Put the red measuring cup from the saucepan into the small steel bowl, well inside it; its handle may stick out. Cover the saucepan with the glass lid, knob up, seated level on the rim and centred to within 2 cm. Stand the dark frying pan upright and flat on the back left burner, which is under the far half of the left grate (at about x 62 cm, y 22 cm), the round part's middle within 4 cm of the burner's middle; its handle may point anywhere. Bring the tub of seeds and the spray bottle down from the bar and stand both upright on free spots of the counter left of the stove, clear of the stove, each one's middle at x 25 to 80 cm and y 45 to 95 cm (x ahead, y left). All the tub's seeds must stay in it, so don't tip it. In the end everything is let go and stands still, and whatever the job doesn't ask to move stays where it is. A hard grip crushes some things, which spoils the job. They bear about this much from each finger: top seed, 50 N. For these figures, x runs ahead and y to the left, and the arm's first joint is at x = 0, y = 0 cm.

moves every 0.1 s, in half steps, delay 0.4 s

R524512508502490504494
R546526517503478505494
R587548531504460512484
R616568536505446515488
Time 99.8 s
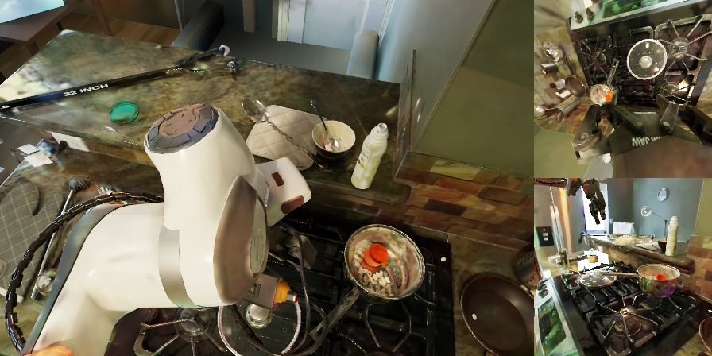C553 R506639306528596506411524538087e474572183

R632580541505438520480
R634586545506434521488
R632584550506432521478
R628582555508430521487
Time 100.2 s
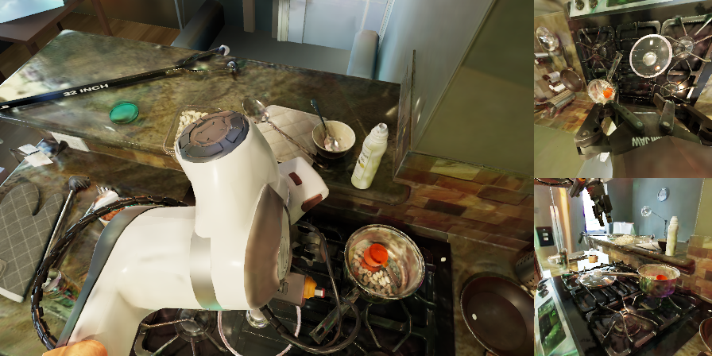C553 R511640308527596510408522531078e476572183

R629580561508430521477
R631574566510430520485
R633578570508436516481
R634584572507442514487
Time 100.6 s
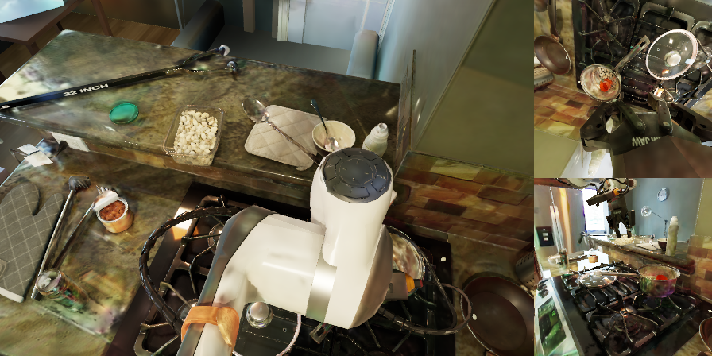C553 R535654314510597520401511497053e484571192

R610584564504460509494
R587582553501474506500
R550552538500484504500
R522522527502490504500
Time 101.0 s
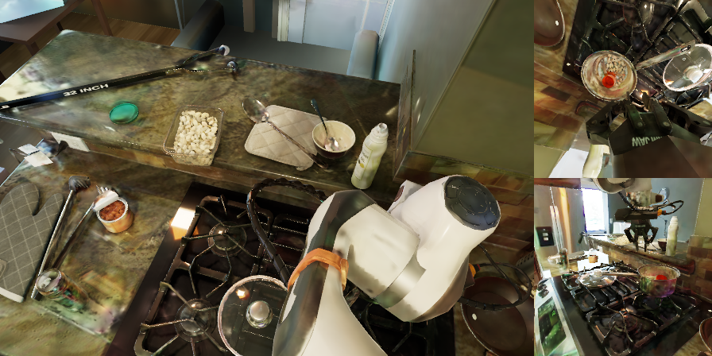C553 R555667320493597525406502465030e493573208

R507498519504494503500
R501484511
R498484505
R497486504
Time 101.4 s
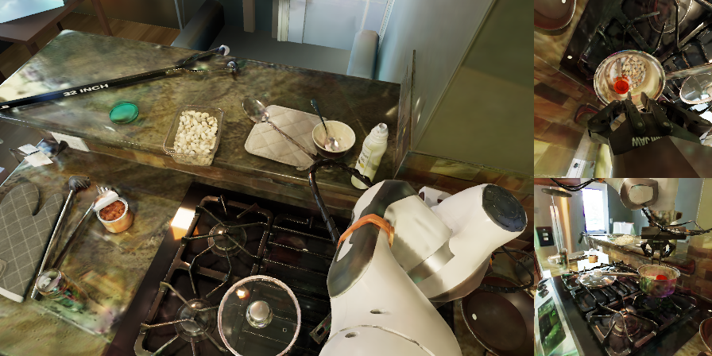C553 R567680326488597523411500454026e500578224

R497490499
R499494498
R498498496
hold
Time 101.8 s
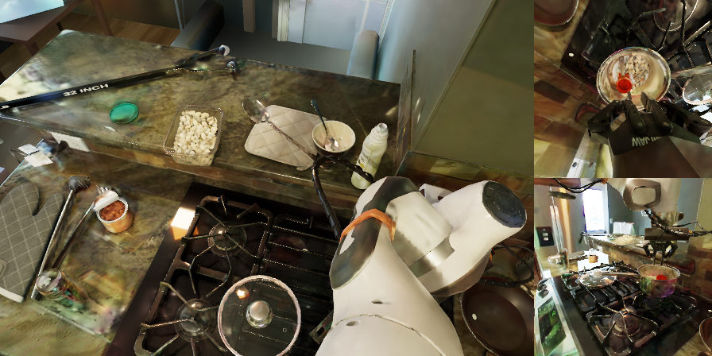C553 R568679328488596524412501453026e501579226

hold
hold
R500526504500492500500
R502552508500484500500
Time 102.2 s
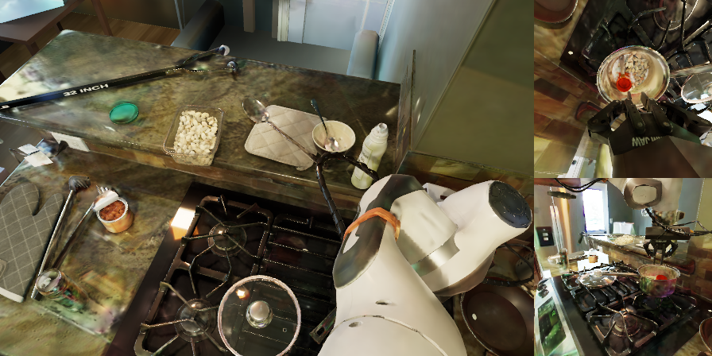C553 R568678328486596525412500452026e501579226

R501582515498482501500
R499604521497484499500
R498608528499490498500
R498602532500494496500
R499584530
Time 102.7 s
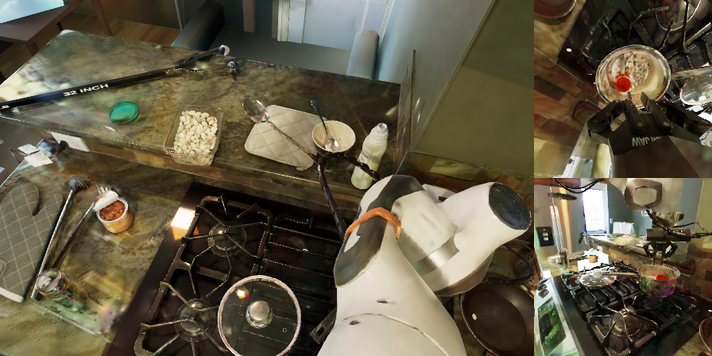C553 R568679328485596525414500449026e501580226

R502566526
R505540520
R507522514
R508510512
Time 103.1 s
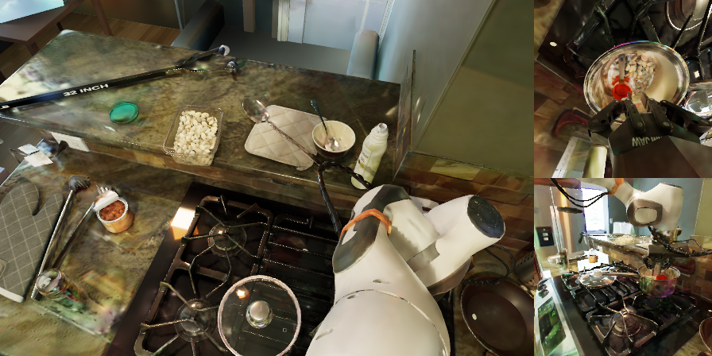C553 R566695330482596522418498443026e504584233

R508506512
R508506512503502496473
R508506512503502496473
R505506511502502499476
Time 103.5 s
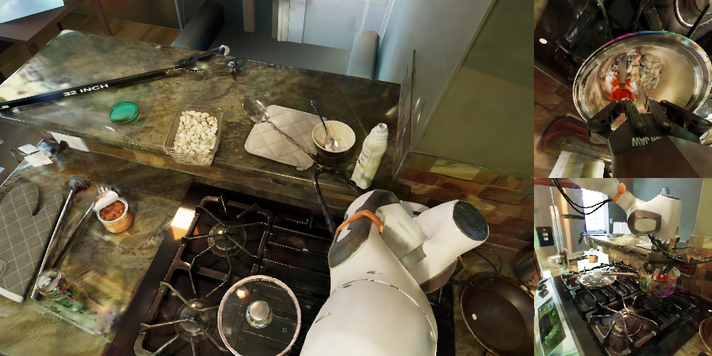C553 R565701331483596521418498442026e505586236

R504508507502502499486
R504508503500500500493
R503508501500500500494
R502508499500500500494
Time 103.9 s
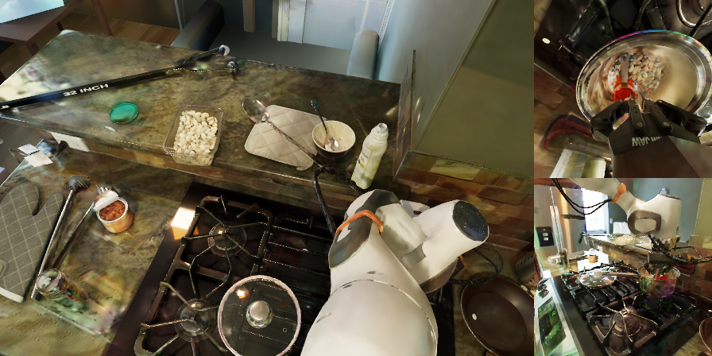C553 R566700332483596522418499443010e505586236

R502508499
R502508499
R499508498
R499508498
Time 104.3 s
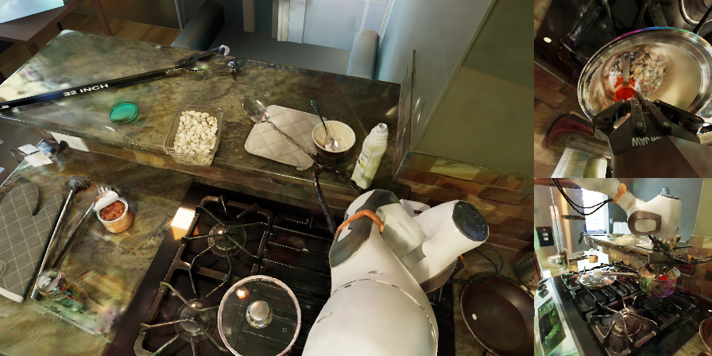C553 R566700333484596523418500443006e505586236

R494484496
R490460494
R487422493
R487384491
R486354485
R489342479
R499364462494502501494
R509392451493502499494
R510434453493502499494
R505464462491502500494
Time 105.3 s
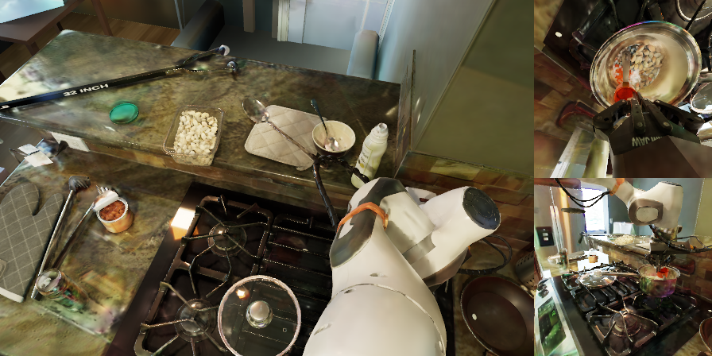C553 R566688335483595525418501442006e504584233

R498482470491502500494
R495488476490502498494
R496488478492502497494
R496486478492502497494
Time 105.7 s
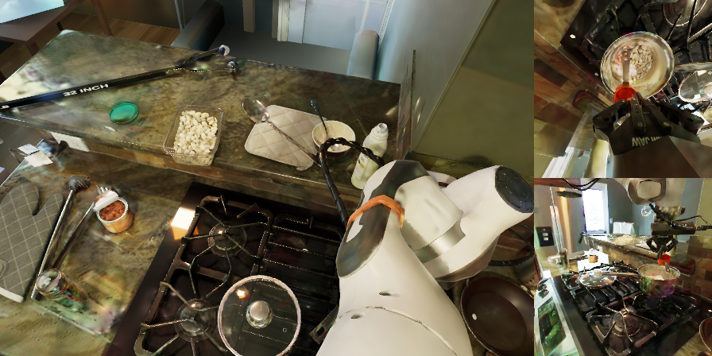C553 R567674332483595526418501442006e502580227

R494484483
R494484487
R496488491
R497496495
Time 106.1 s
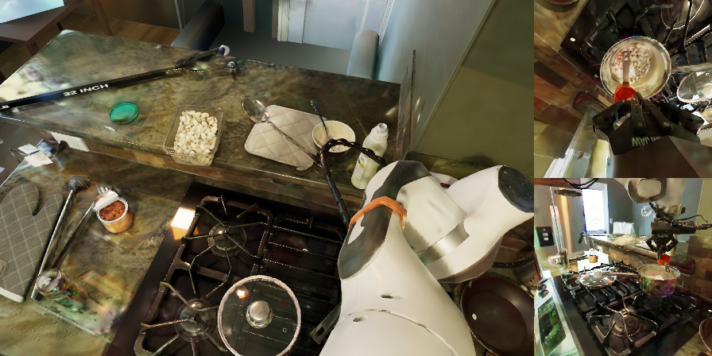C553 R567674331484596524418500443006e502580227

R498502496
R499506498
R499508498
R500506500
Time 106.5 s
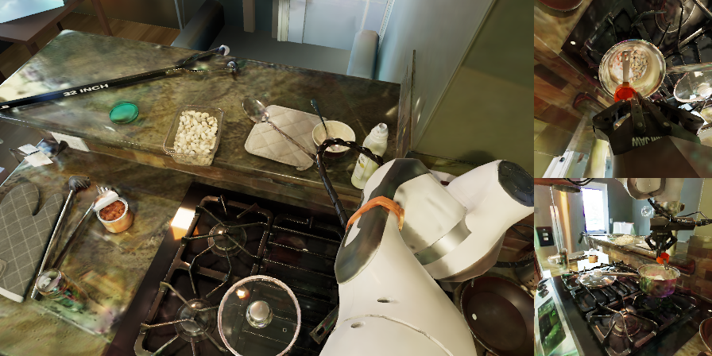C553 R567672329484596523418500443006e502579225

hold
hold
hold
hold
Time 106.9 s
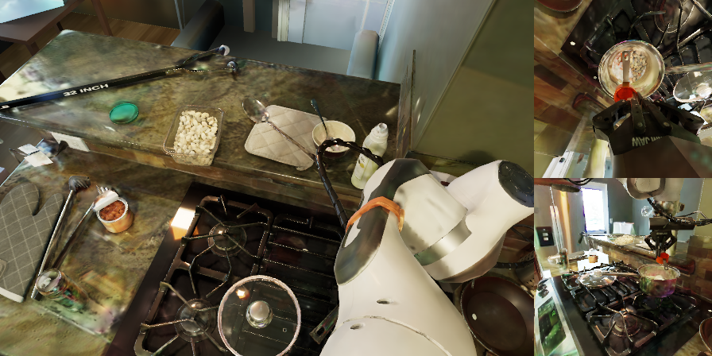C553 R566672329484596522418499443006e501579225

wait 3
R517502480496500497494
R530504458493500495494
R557508416484502490494
R574508385478504487494
R583508361472504485494
R583504349470506484494
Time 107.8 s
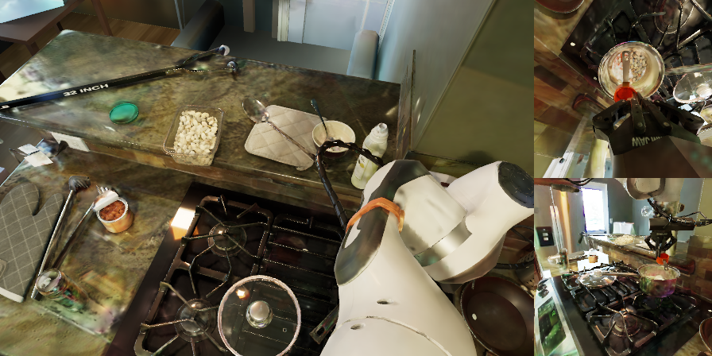C553 R567672328484596522418500443006e502579225

R580504346468506485494
R578504347468508485494
R579504349469508487494
R580506351469508487494
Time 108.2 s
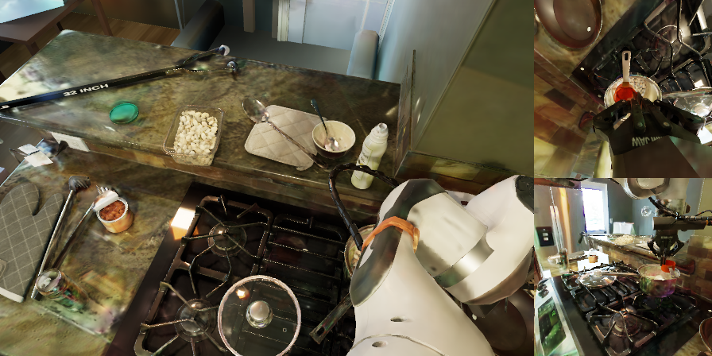C553 R580675313494599511417501444006e502578223

R582506350468508485494
R583506352468508485494
R583506352470508484494
R586508354470508484494
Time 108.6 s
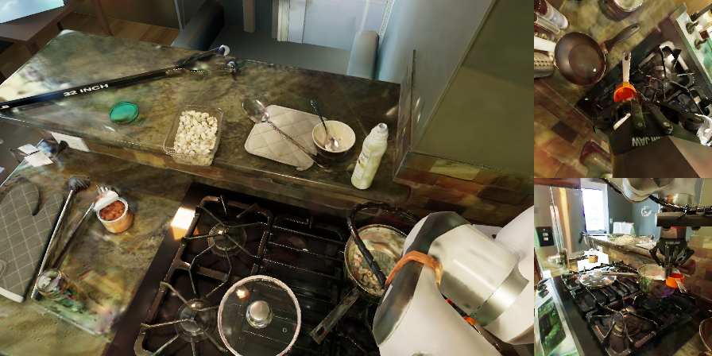C553 R593676293503600497416501446006e503577219

R587518356471508483494
R592530361474508484494
R588556371480506487494
R585578379486504489494
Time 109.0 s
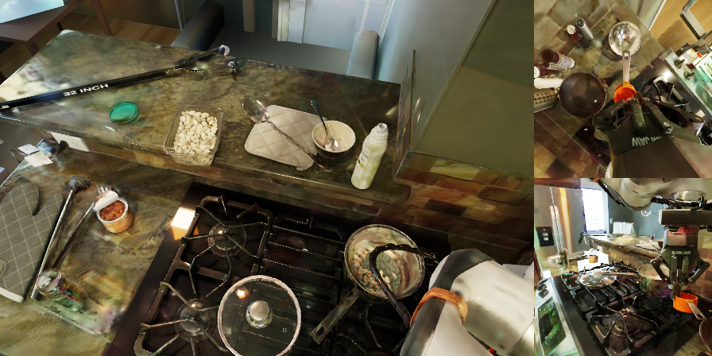C553 R608677267512597478414499449006e505577217

R573584404490502494494
R559580421495500498494
R540552455
R525526479
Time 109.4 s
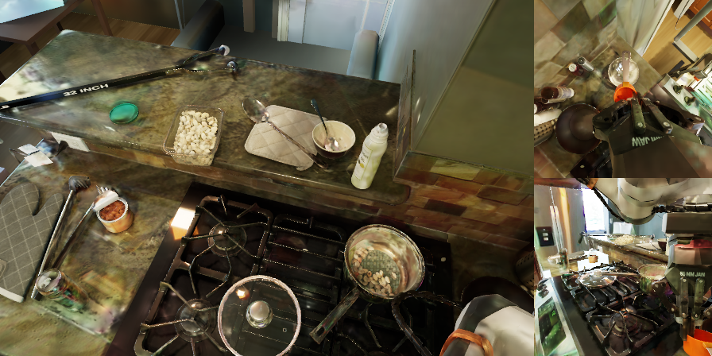C553 R621681246519592466413500451006e509578217

R513508496
R510500502
R510498502
R507498501
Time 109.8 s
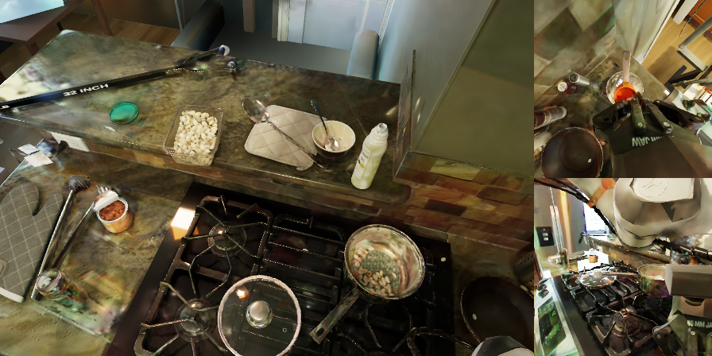C553 R628692234520591463412500452006e514581219

R507498501
R507498501
R505500502
R503502501
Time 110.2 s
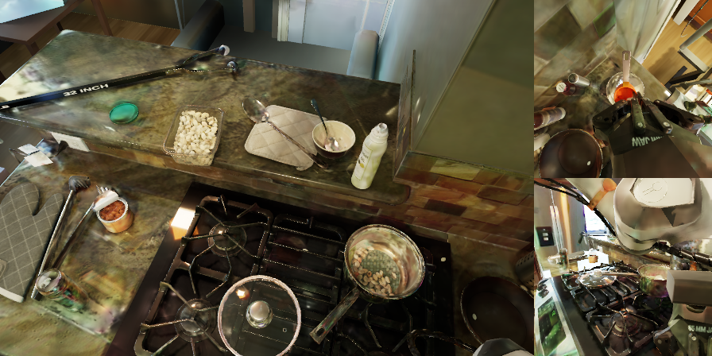C553 R629693234520591463412500452006e515582220

R499504503
R499504503
R499504503
hold
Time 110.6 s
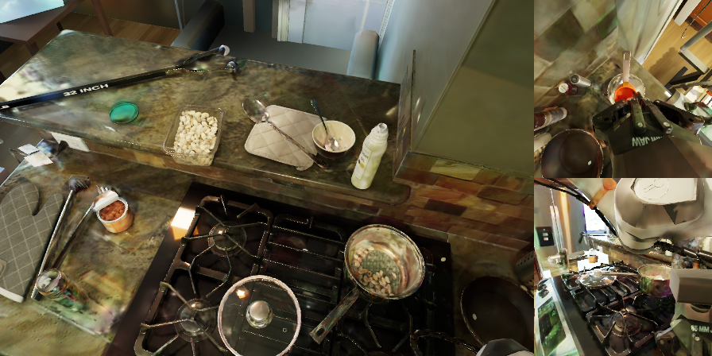C553 R630692234521591463413500451006e515582220

hold
hold
R497498499
R497498499
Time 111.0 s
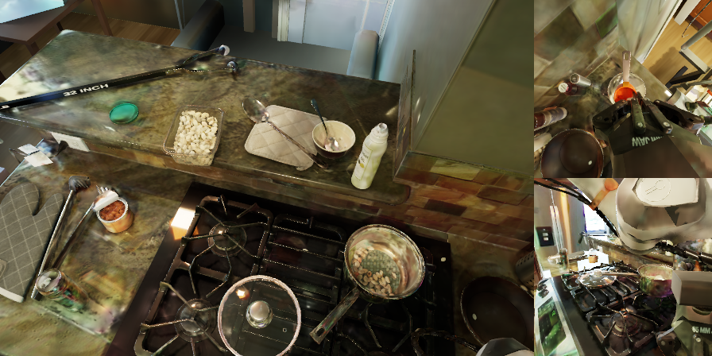C553 R630693234520591464413500451006e515582220

R497498499
R497498499
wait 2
R503526492
R507554483
R512584479
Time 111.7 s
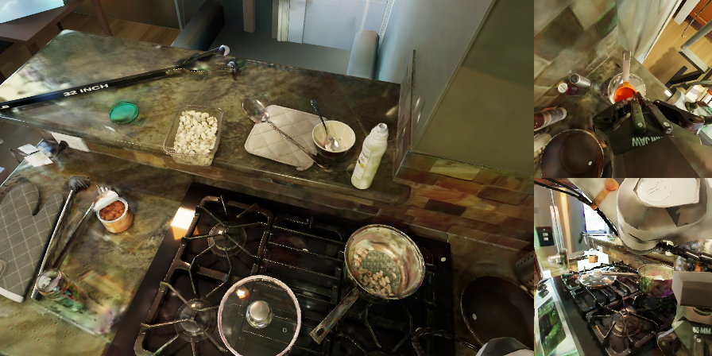C553 R630693234520591463412500452006e516582221

R513604478
R511608486
R507604492
R504584500
R504564503
R502538504
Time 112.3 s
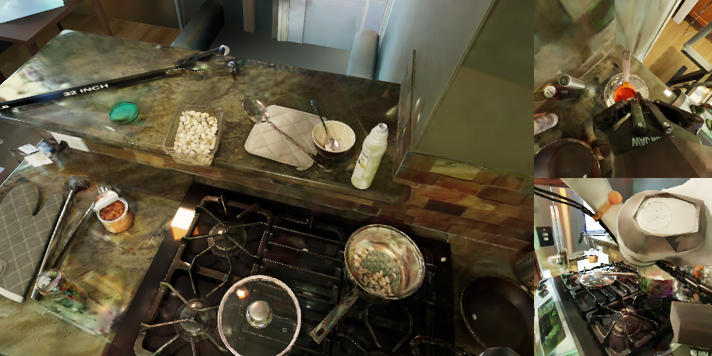C553 R631703231519591463412498452006e519585223

R502520504504502494494
R502508504504502494494
R502506504504502494494
R502506504502502495514
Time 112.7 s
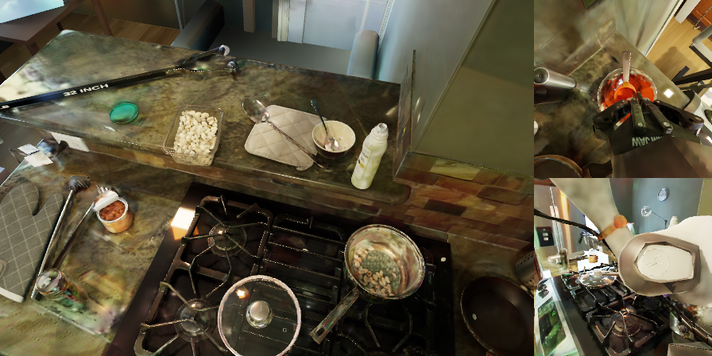C553 R631715230518591462413497451006e524590227

R501506502502502495512
R498506501503502496511
R497504499
R497502499
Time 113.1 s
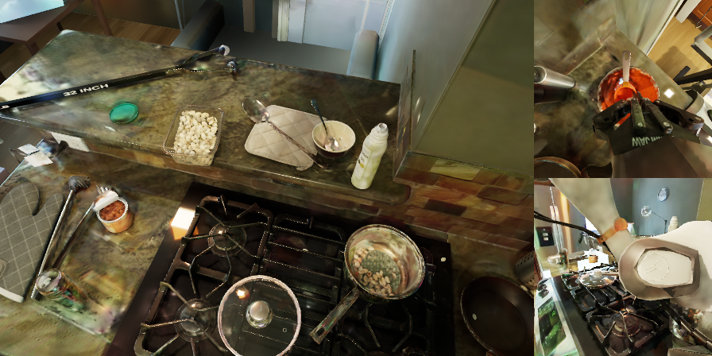C553 R632716230519591462413497451006e525591228

hold
hold
hold
hold
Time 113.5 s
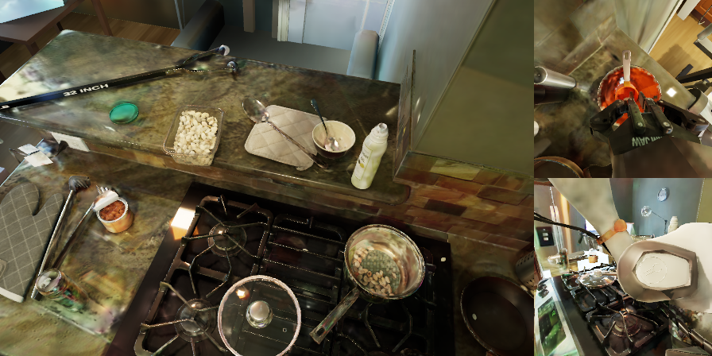C553 R632717231520591463412500452017e525591228

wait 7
R494470510
R487444520
R482406536
R476378546
R473368567504500500500
R472368583511498499500
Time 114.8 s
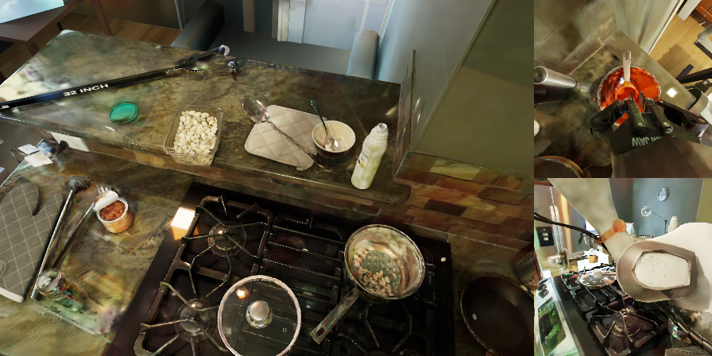C553 R632716231521591464412500452017e524590227

R466412611527494496506
R459454632541490493506
R451498647552488492509
R444526653558488491500
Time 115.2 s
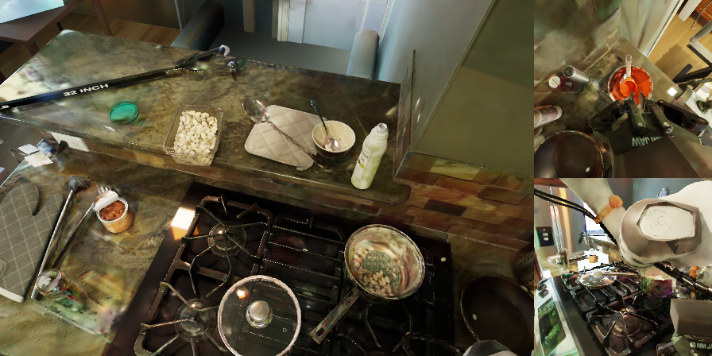C553 R630702237521591465413502451017e519585224

R444538648560486490509
R447538645560486490505
R457530615549486491506
R469522587538490495500
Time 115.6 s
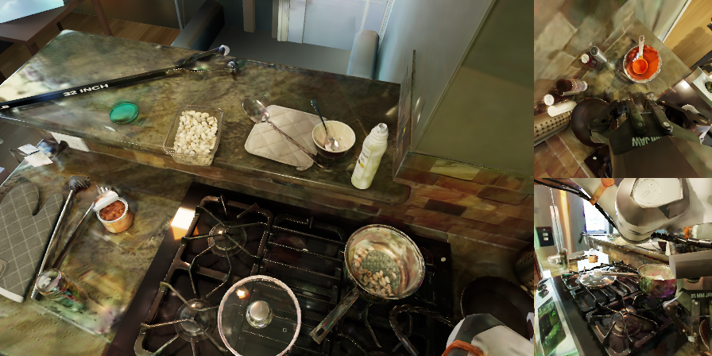C553 R626691259529594485417518448025e512580218

R485514546523494497500
R496510520513496498500
R504508503
R504508498
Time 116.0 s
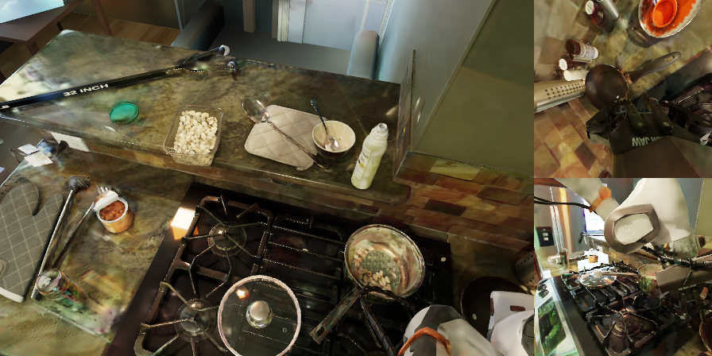C553 R619695281535592515422538450033e510579219

R502508499
R502508499
R502508499
R502508499
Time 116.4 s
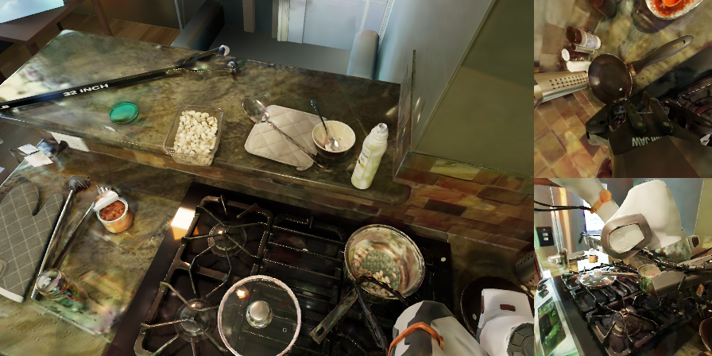C553 R617696285536591522423542452035e510580219

R503506501
R503504501
R502504504
R504502503
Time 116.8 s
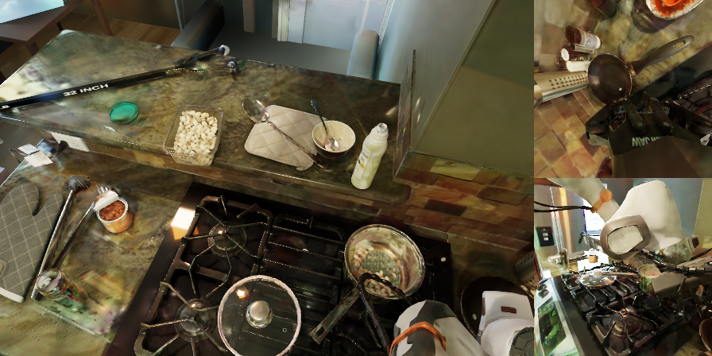C553 R617696285536591523423543452035e511580219

hold
hold
R503498501
R503498501
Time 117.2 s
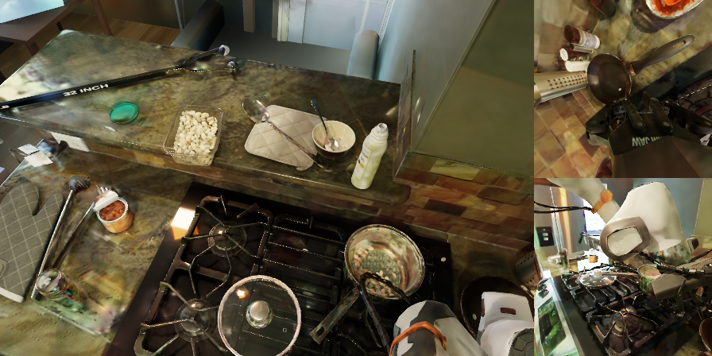C553 R617697285536591523423542452035e511580219

R503498501
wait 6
R510522506
R520544513
R532570520
R544590525
R546592524
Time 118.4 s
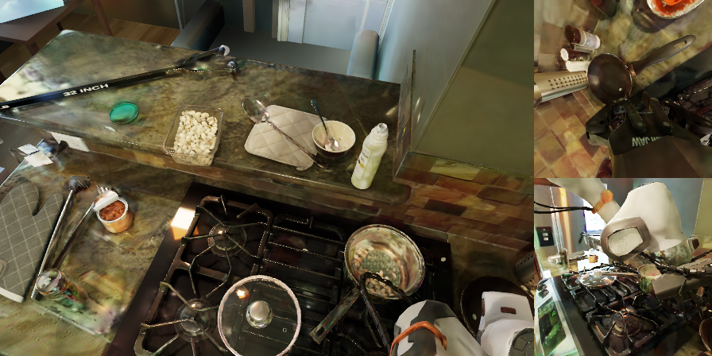C553 R617697285536590523423543452035e512580220

R544588525
R536568522
R530550521
R520526517
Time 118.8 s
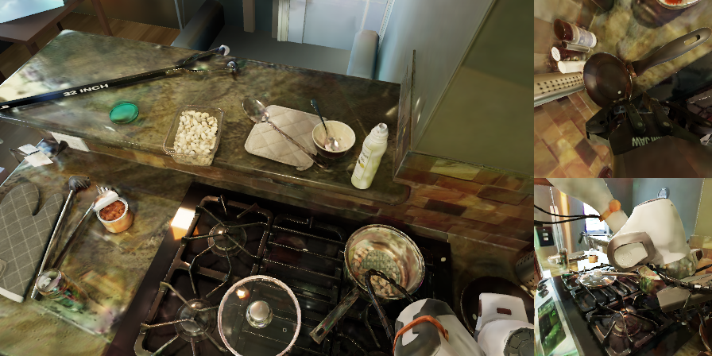C553 R620706287535591523423542452035e517584224

R512510512
R506498508
R503494505
R501494502500498500465
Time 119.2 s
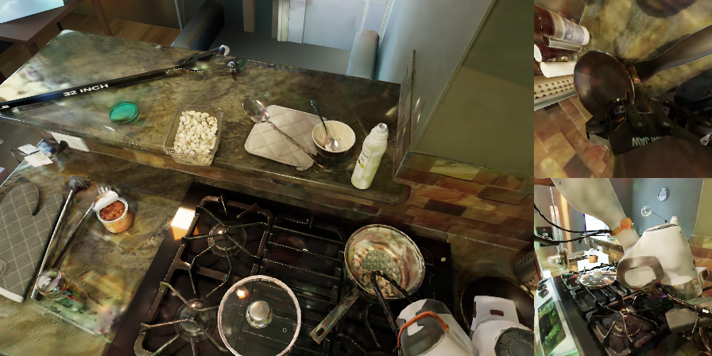C553 R625716289535591522423542452035e524591229

R499496503500498500465
R498498501500498500468
R498498501500500500478
R497498499500500500486
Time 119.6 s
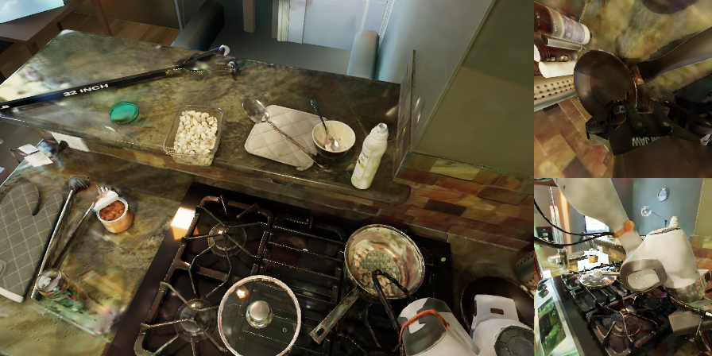C553 R626718290535591523423542452033e526593230

hold
hold
hold
hold
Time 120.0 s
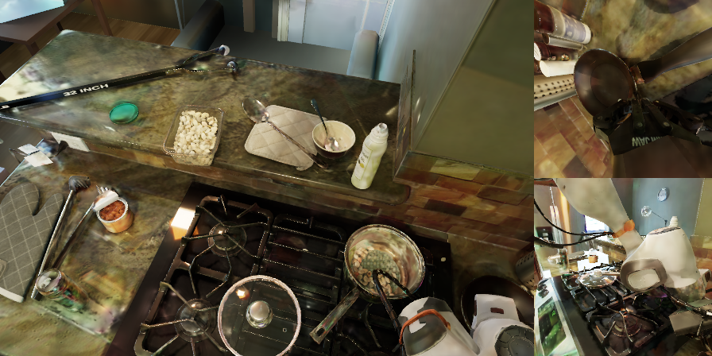C553 R626718290535591523423542452003e525592230

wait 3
R496474500
R492450502
R489410501
R487372502
R479344502
R469334500
R462356499
R457384495
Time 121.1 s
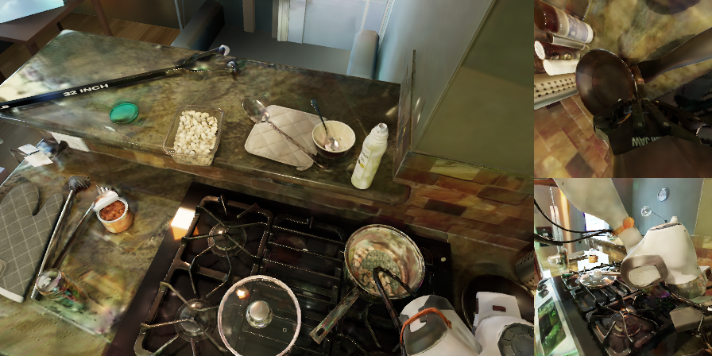C553 R626716291535591523423542451003e525592230

R468428489
R480462487
R491482487
R498488487
